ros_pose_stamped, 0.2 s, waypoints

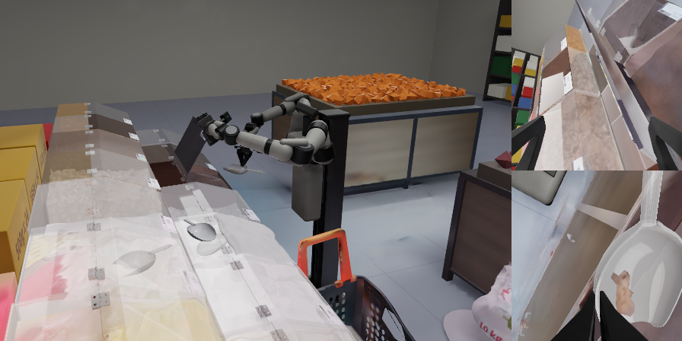R 277 -238 18, 23 19 -96, 82 49 29, 4. L 520 -60 263, 15 -93 -32, -46 22 -86, 87. Base. Camera 964 1830 778, -32 -88 -34, -94 34 0
right_pose: {position: {x: 0.2765, y: -0.2375, z: 0.0181}, orientation: {x: 0.484, y: 0.862, z: 0.139, w: 0.053}}
right_gripper: {position: 0.0037}
left_pose: {position: {x: 0.5200, y: -0.0600, z: 0.2628}, orientation: {x: 0.239, y: -0.778, z: 0.576, w: 0.077}}
left_gripper: {position: 0.0873}
base: {forward: 0.0000, left: 0.0000, turn_left: 0.000}

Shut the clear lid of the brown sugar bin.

right_pose: {position: {x: 0.2435, y: -0.2365, z: 0.0194}, orientation: {x: 0.506, y: 0.849, z: 0.144, w: 0.056}}
right_gripper: {position: 0.0000}
left_pose: {position: {x: 0.4921, y: -0.0639, z: 0.2460}, orientation: {x: 0.211, y: -0.792, z: 0.570, w: 0.057}}
left_gripper: {position: 0.0882}
base: {forward: 0.0000, left: 0.0000, turn_left: -0.001}
